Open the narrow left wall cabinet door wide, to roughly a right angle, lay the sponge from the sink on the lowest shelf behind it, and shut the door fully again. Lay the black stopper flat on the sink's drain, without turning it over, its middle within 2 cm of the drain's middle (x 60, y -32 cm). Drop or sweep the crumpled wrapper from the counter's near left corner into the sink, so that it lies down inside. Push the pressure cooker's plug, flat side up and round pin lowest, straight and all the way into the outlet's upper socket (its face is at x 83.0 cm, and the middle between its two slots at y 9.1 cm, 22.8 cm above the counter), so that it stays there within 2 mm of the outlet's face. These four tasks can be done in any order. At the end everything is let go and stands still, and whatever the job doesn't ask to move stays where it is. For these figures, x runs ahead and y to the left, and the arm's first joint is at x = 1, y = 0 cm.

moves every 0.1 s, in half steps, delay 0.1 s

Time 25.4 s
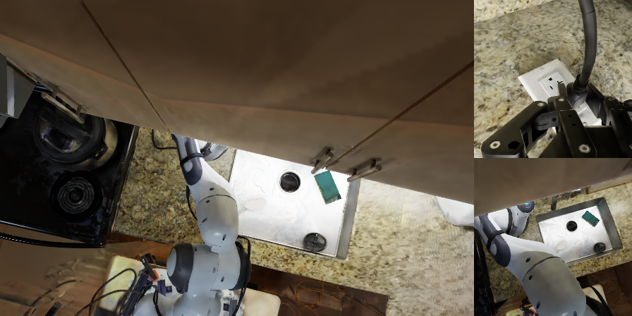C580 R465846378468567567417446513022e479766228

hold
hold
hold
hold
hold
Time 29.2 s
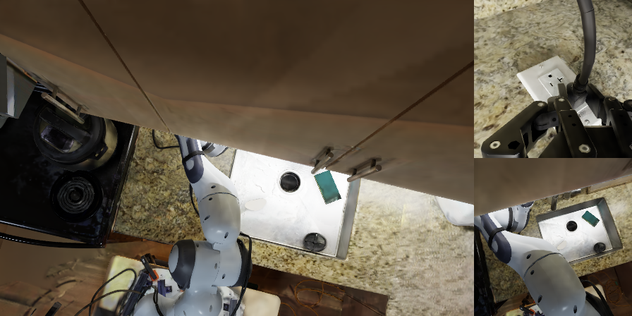C580 R465846381466568565417446514025e479768230

R498500500506502500512
R498502496
R500500496
R502500496
hold
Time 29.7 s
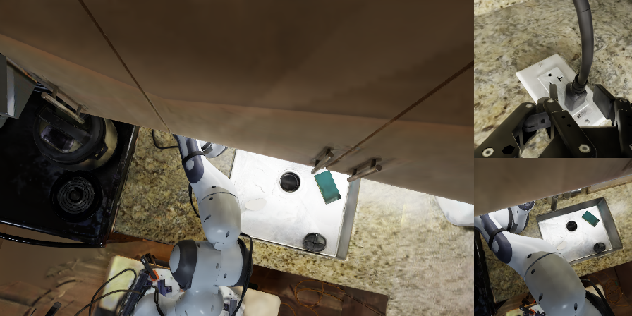C580 R465846381467566568418445514041e480769230

hold
hold
hold
hold
R502492484
R503486468
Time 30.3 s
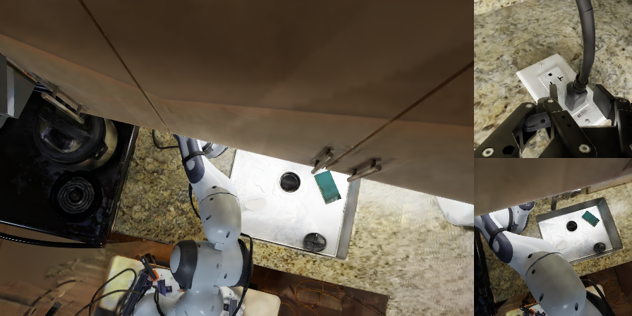C580 R465846381467565568417445513041e480768229

R505478444
R508470424496502498500
R496472406492508494500
R483476396488514490500
R476482403486516490500
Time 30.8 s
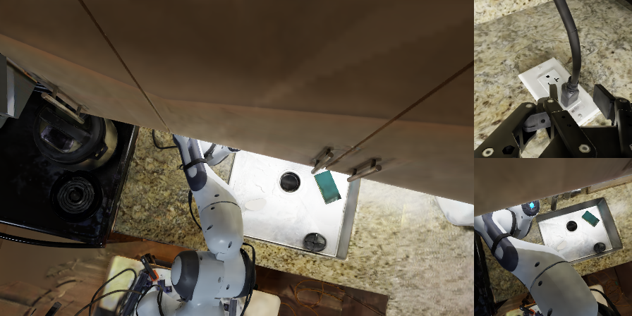C580 R465843373467565568418444514041e480763223

R466488403482522488500
R462492403478528489500
R458492401478534489500
R470490427484528490500
R468474429486526488500
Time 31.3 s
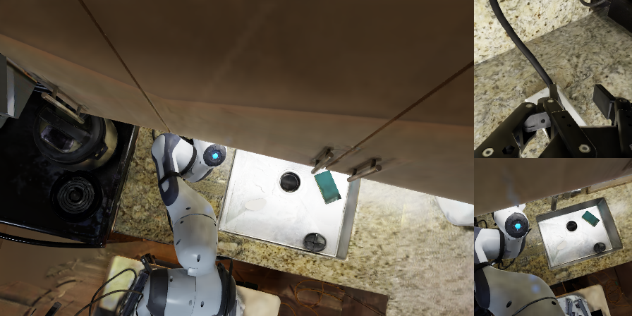C580 R457843357477573564418450528041e467751214

R470464429486526490500
R464458423484526490500
R468462435488522492500
R456440423486520492500
R448420411486518492500
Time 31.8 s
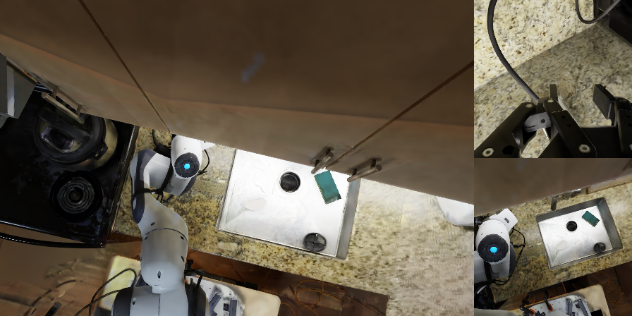C580 R449839347488578561421456541041e451744204

R440394405486516492500
R436374402488514492500
R436360404492512494500
R438354406494510498500
R438350412498506500500
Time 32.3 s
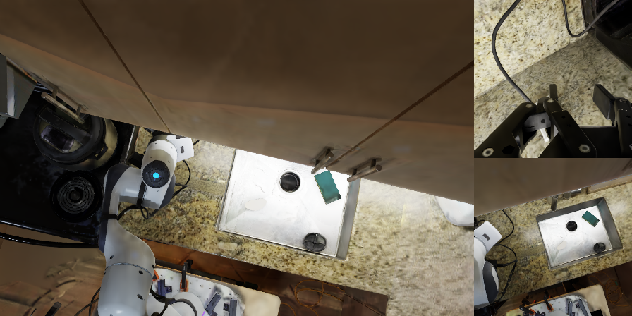C580 R438822333494582556421461548041e433740185

R440350415500502500500
R440350421502500498500
R438348428504498496500
R436344434506494494500
R436342438506492492500
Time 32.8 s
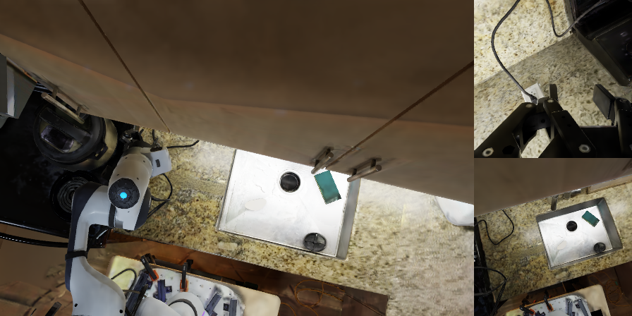C580 R428797320497581558419464546041e421744165

R440340439508488490500
R447340443510488486500
R453340445511484480500
R455340447511482478500
R457340449513480474500
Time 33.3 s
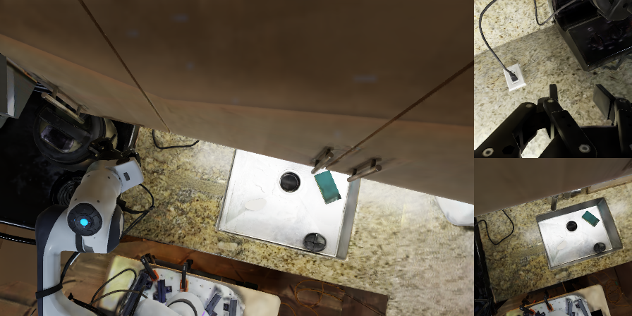C580 R416770310498576565413467536041e417748152

R461338453515478472500
R463336455517476468500
R465336455517474468500
R465336455517474468500
R467336457517474468500
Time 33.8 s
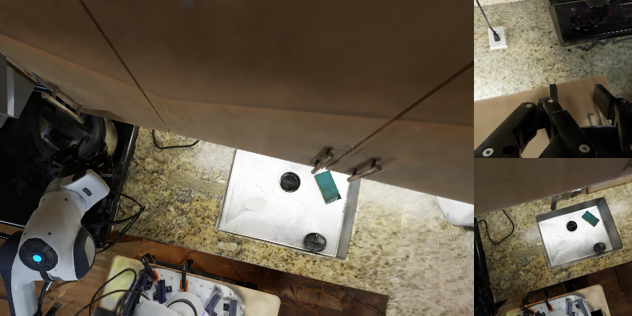C580 R407742302500567574404481518041e417750147

R469336457517474466500
R469334459517476466500
R483380470511484476500
R496424486504490486500
R510462498498496494500
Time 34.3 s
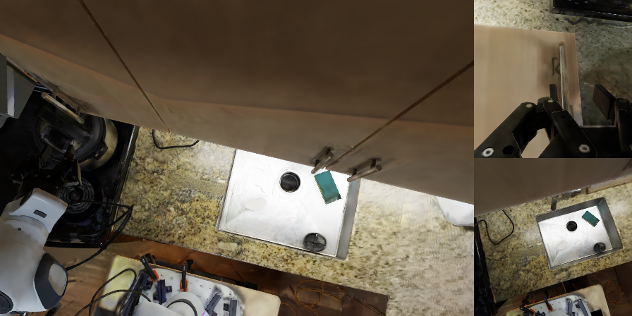C580 R399717295501556583400498502041e419750146

R514478504
R516482504
R514480500
R510482498
R504486496
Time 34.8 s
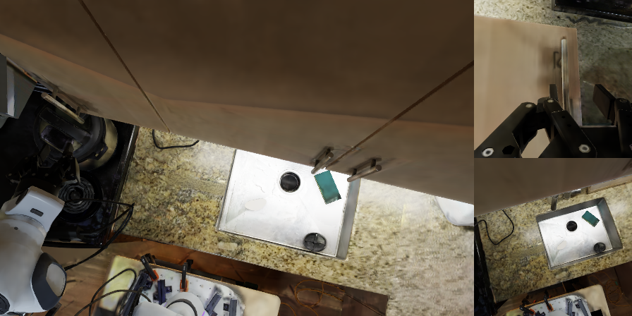C580 R400714295501557582400501501041e421748147

R500494498
hold
hold
hold
hold
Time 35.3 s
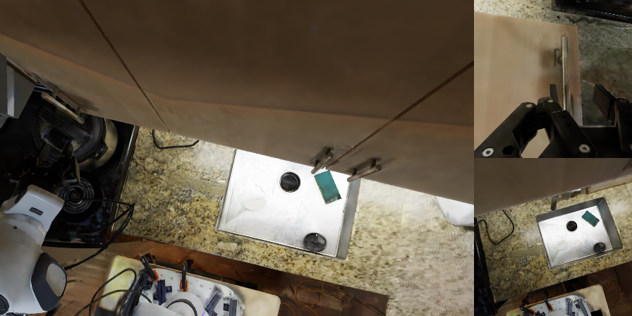C580 R400712295500558582400501500041e422747149

hold
hold
hold
hold
hold
hold
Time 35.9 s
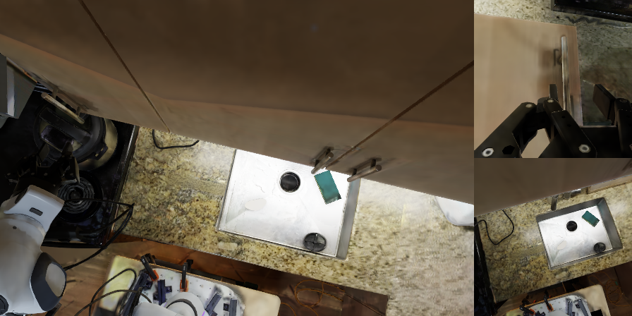C580 R400713295500558582400500501041e422747149

hold
hold
hold
hold
hold
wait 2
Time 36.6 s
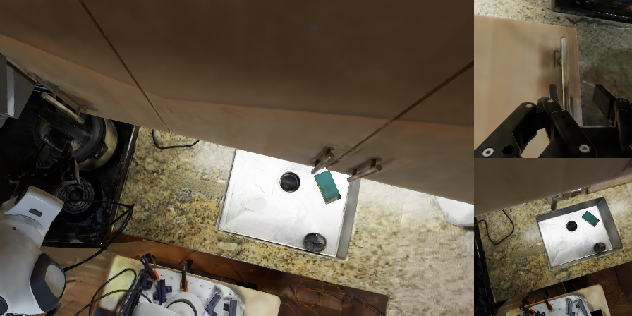C580 R400713295501558582400500501041e422747149

hold
R502502518
R501508534
R499514560
R496518584
R494520600
R495520606
R492510594
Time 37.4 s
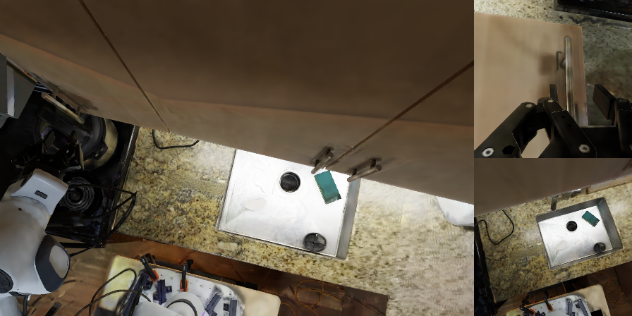C580 R401718304502558581400501502041e422746153

R492500580
R492490568
R491484560
R491482544
R491482532
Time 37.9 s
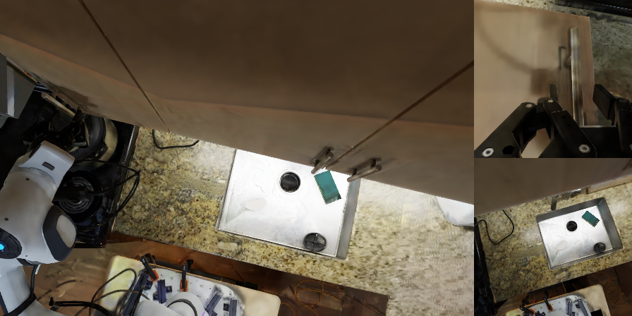C580 R401721316502559581400501502041e424743162

R491482520504498502460
R492482514504498502460
R492484512504498502461
R492486512504498502471
R494488512502498502481
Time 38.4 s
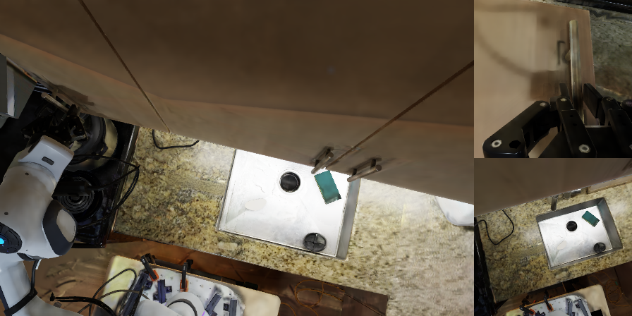C580 R400720318502558581400501501015e424743164

R496492510502498502487
R496492510502498502487
R496492510502498502487
R496492510
R496492510
R496492510
R496492510
R496492488502492502490
R495492464502486502490
R500492434502478502490
R504492406502472502490
R506492400502472502490
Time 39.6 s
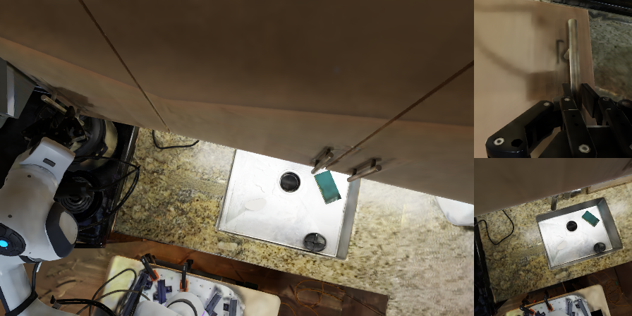C580 R400720316498558581400500497012e425743162

R515492388504472500490
R525492379504472500490
R529492385504474500490
R541492381502472502490
R549492381502472502490
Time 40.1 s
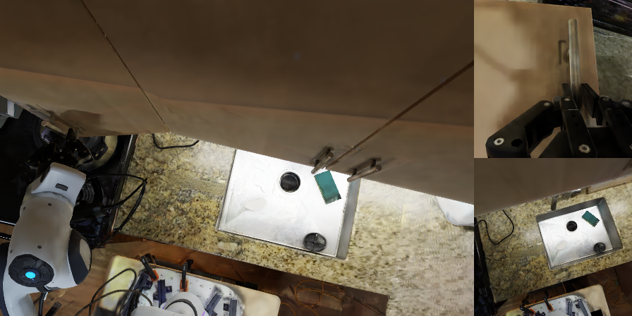C580 R401720302485558580402501482012e430745150

R551492391502474502490
R561492394504472502490
R571492398504472502490
R570492408504472502490
R580492412504472504490
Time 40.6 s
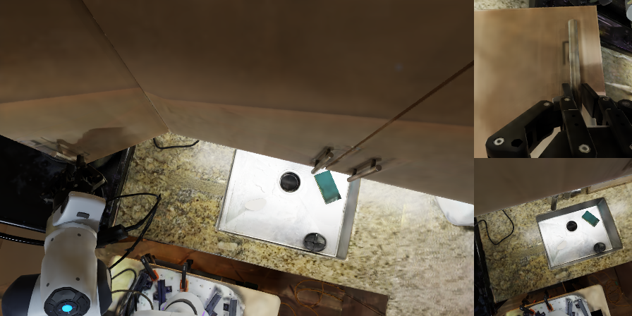C580 R408720287474559577405501467012e437749139

R588492418504470504490
R584492428504472504490
R594492434504472504490
R601492439506472504490
R593492452506474506490
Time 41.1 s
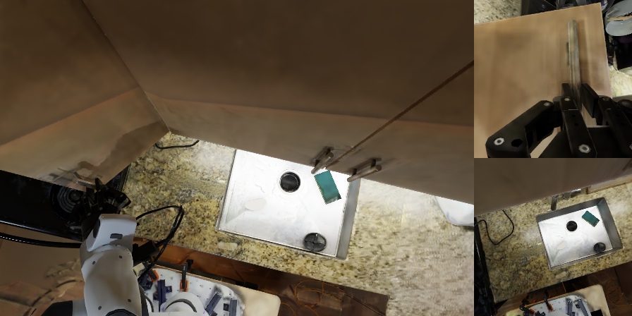C580 R420720274463560571411501453012e446752131

R599492460506472506490
R597494468506472506490
R593494476506474506490
R572494486504480504490
R560494495504482504490
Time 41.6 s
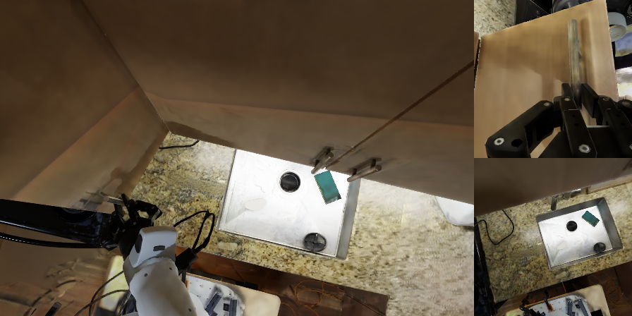C580 R435720266453559566419500442012e455755129

R552494501504482504490
R546494503502482504490
R544494505502484504490
R538494507502484504490
R534494507502486504490
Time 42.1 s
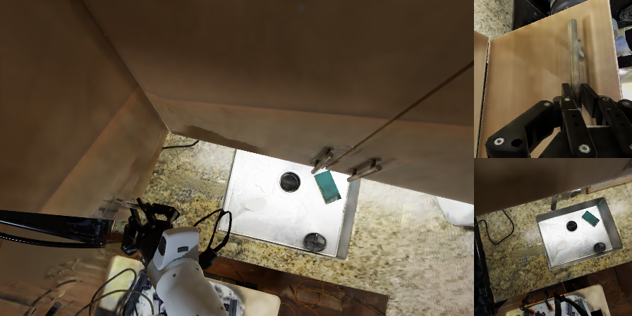C580 R442720264449559563423500437012e459755130

R532494509502486504490
R530494509502488504490
R530494509502488504490
R526494509502490504490
R520494509504490502490
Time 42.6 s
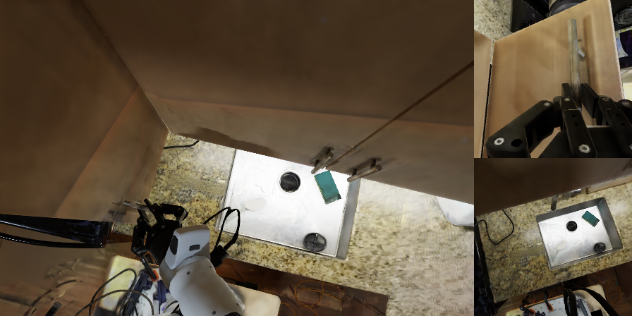C580 R446720263446559561425500434012e461754131

R514494510504492502490
R510494510504492502490
R510494510504492502490
R510494510504492502490
R508494510502492504490
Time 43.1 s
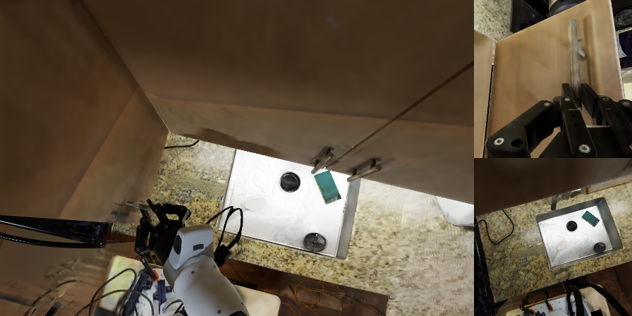C580 R447720263446559560426500433012e462754131

R504494512502494504490
R500494512
R496494512
R494494512
R494494512
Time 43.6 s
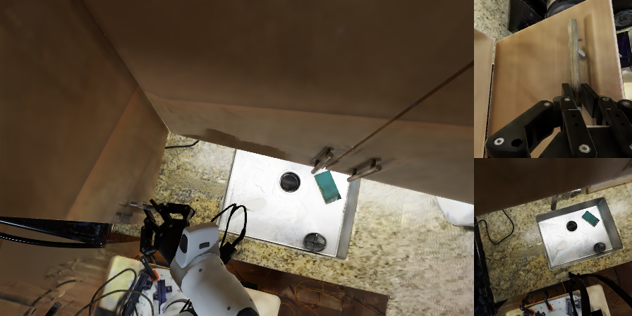C580 R449720263444558559428500431012e463754132

R494494512
R494494512
R494494512
R494494512
R494494512502500502527
R494494512502500502527
R494494512502500502526
R490502502500498502518
R488506492498496502508
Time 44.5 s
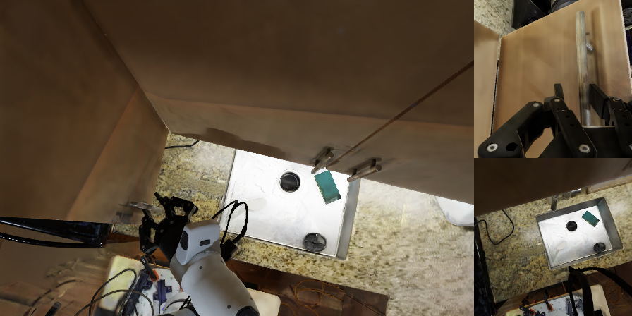C580 R450718266445557561427501432034e463753134

R490508486
R492506484
R494508484
R494508484
R496510486
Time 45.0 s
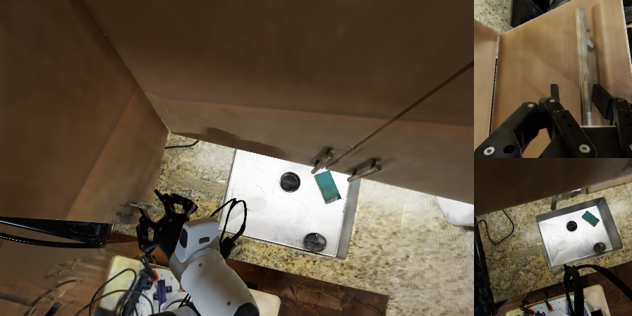C580 R449718266444557560427501431038e463753134

R496510490
R496508494
R517506478
R539502461
R563520460496512498500
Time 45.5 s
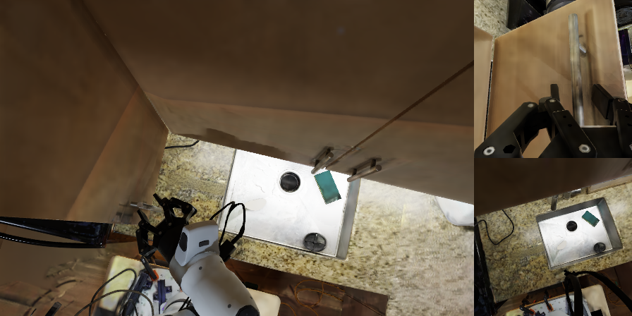C580 R449719264443557559428500430038e463754132

R581538466494522496500
R585554478490528494500
R582570494486536492500
R576580506484542492500
R568576514484542494500
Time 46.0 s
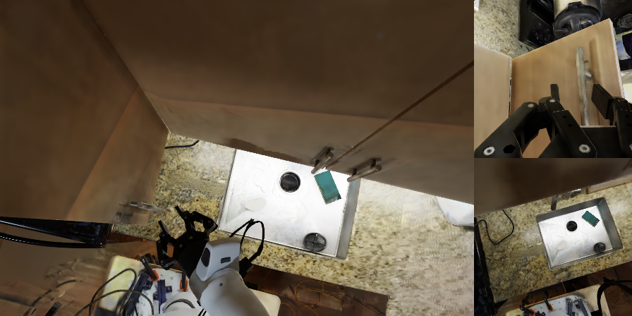C580 R460726258448559562422498437038e461757127

R569576520486544494500
R569576524486548492500
R567570522488546492500
R569570522488548492500
R573572522488548492500
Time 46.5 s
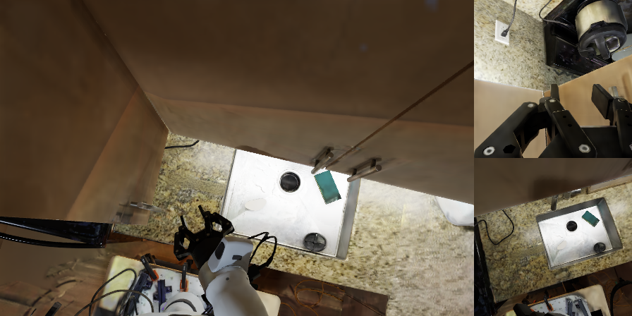C580 R470740261463567565411494455038e454758124

R569566520488546492500
R570570518488546492500
R574570518488548492500
R572566516488546492500
R574568516488548492500
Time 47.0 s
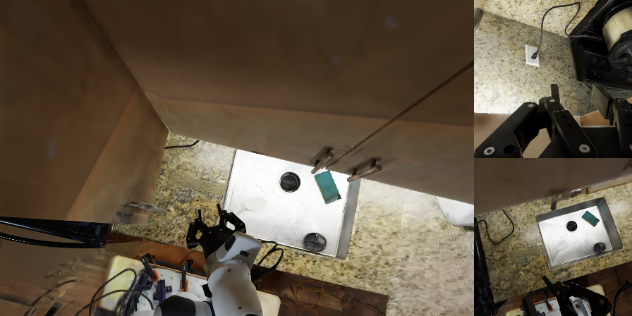C580 R480753263478573565403492476038e446758124

R576570516488548492500
R574566516488546492500
R576568514488548494500
R578570512488548494500
R576564510488546494500
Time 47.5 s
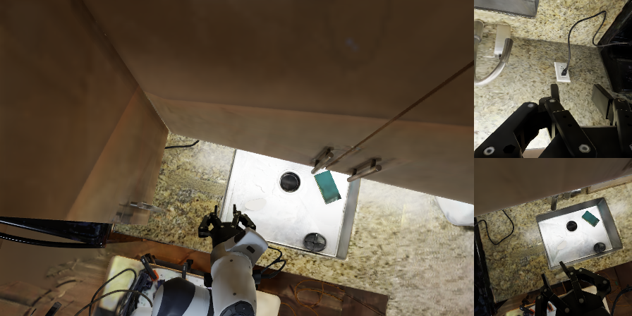C580 R489767265493578562400492499038e439757126

R578568510488546496500
R580568508488548496500
R576564508488546496500
R576566506488546496500
R578568504488548496500
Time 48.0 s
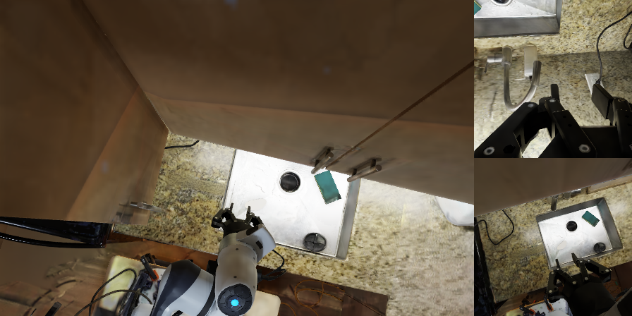C580 R499781266505583556403490522038e433754131

R574562504490544496500
R576564502490544498500
R578566502488546498500
R574560500490544498500
R576564500490544498500
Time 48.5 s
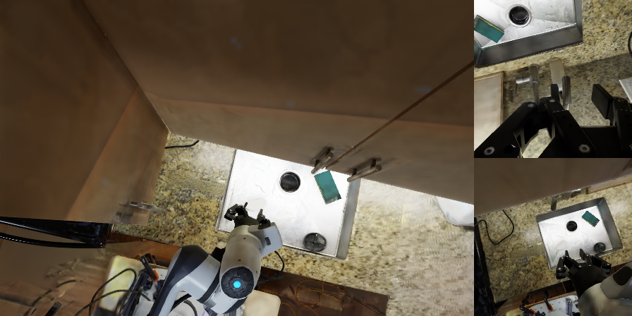C580 R508794266514587548411490545038e430750138

R576566500490546498500
R572560500490542498500
R574564500490544500500
R576566498490544500500
R572560498490542500500
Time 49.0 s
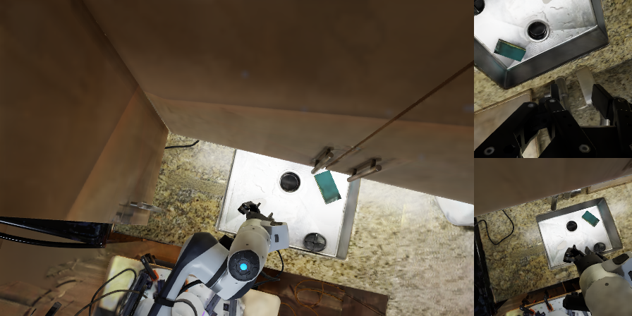C580 R517807266520590538424489564038e430746148

R574564498490542500500
R576566498490544500500
R570560498492540500500
R572564498492542500500
R574566498492544502500
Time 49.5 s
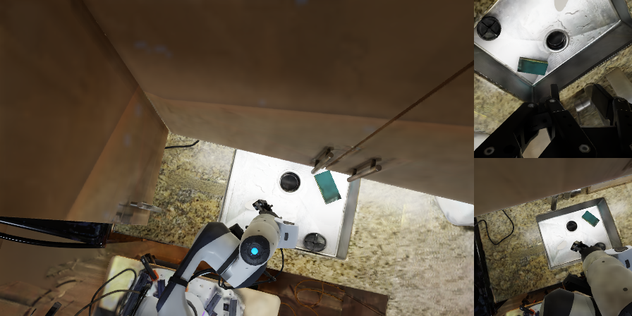C580 R526821264522594528442490581038e433742159

R570558498492540500500
R574562498492540500500
R576564500490542500500
R572556502492538500500
R574560502492540500500
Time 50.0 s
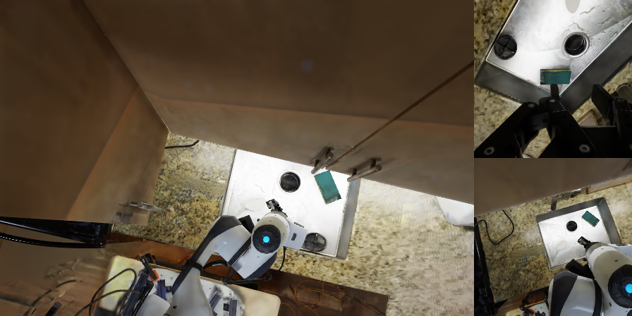C580 R534834262522596517462492592038e439739169

R578564500492542500500
R572556500492538500500
R574560500492540500500
R576566500492542500500
R570558500494538498500
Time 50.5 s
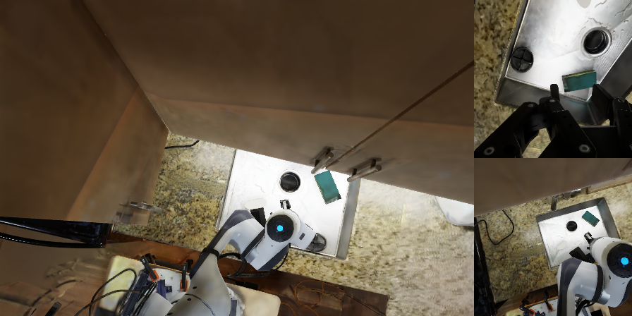C580 R542847259521598507485496599038e448739180

R572564498494540498500
R574568496492542500500
R568558498494538498500
R570564496492540498500
R572568492492542498500
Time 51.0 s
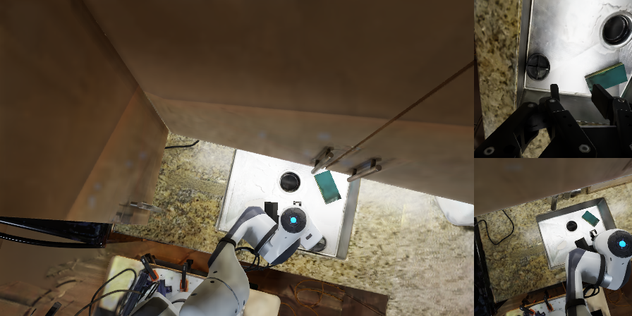C580 R549859257518598498508500600038e459741189

R566558492494538498500
R568564486492540496500
R572568480492544496500
R564558482492538496500
R566564480492540494500
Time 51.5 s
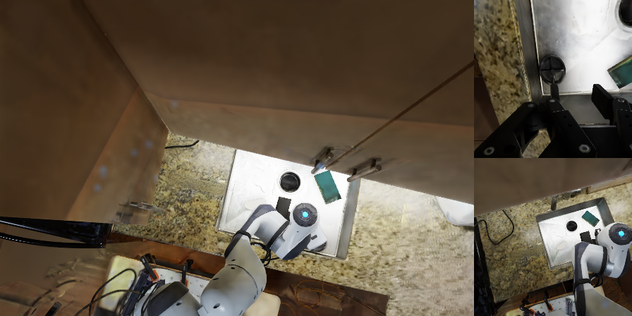C580 R556871253514599490532505595038e469745197

R565568476490542494500
R557558479492536494500
R559564477490538494500
R561568474490542494500
R555556479492536492500
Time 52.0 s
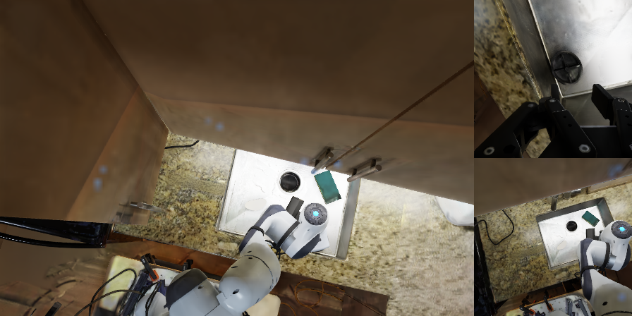C580 R563883248510598483553509585038e478750203

R555564477490536494500
R553570477490538494500
R551570479490536494500
R550582483492534494500
R546588485494532494500
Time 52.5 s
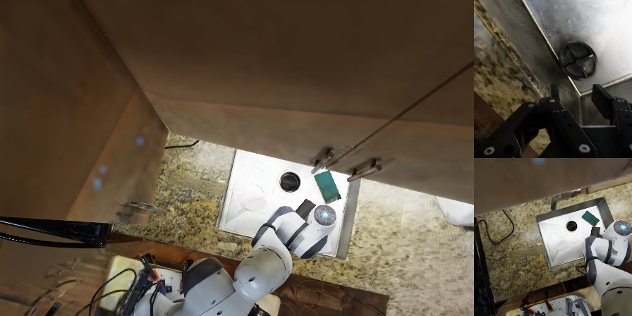C580 R569895242507597477570512571038e486757209

R544592489496530496500
R538576497498524496500
R536568501498520494500
R534560505500516494500
R530552505502514494500
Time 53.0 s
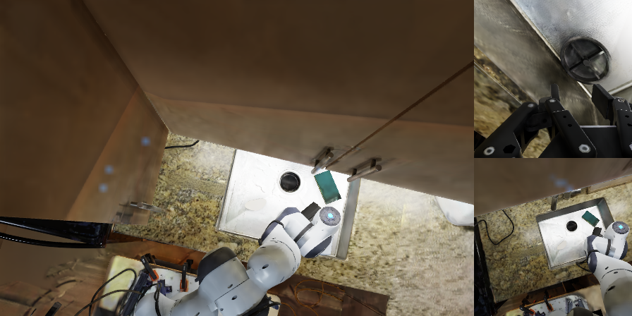C580 R572909239503596472579515560038e494766215

R528546505502512494500
R526540505502510494500
R524534505502508494500
R522530505502508494500
R522528505502508494500
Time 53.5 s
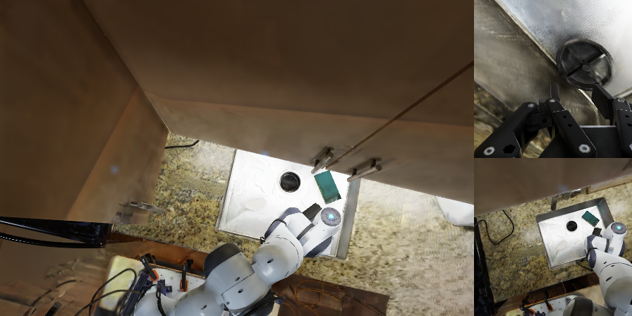C580 R573916238502596472581515556038e497771217

R522526505502508494500
R522526503502508496500
R520522504502508496500
R520516504502506496500
R518512504502506496500
